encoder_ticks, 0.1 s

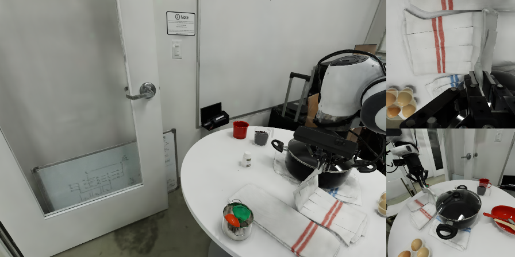R joints 26 34 -14 -130 -7 158 107, 495 73 186, -3 -18 -98, 100 4 -4, 9. Camera 329 709 587, 72 -52 -46, -59 -81 1
2349,2430,1890,568,1970,3851,3265,9

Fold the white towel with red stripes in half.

2325,2382,1902,473,1967,3916,3230,0
